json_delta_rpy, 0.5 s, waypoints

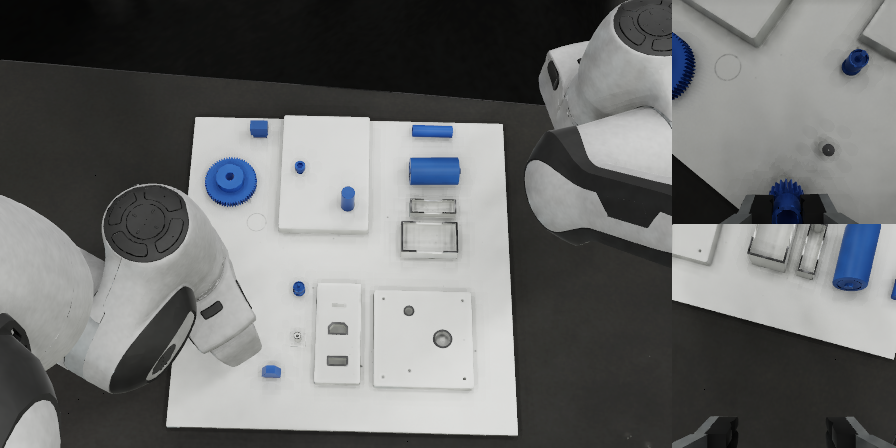R 600 -256 98, -1 0 -100, 96 28 -1, 49. L 463 146 46, 13 -3 -99, -80 -59 -9, 14. Camera 147 -15 1021, 38 2 -92, 5 -100 0

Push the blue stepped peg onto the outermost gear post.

{"right": {"position": {"x": 0.1, "y": 0.2, "z": 0.2}, "grip": 0.65}, "left": {"position": {"x": 8.5, "y": -1.9, "z": -7.9}, "rotation": {"roll": 0.1, "pitch": 0.2, "yaw": 0.0}, "grip": 0.00}}
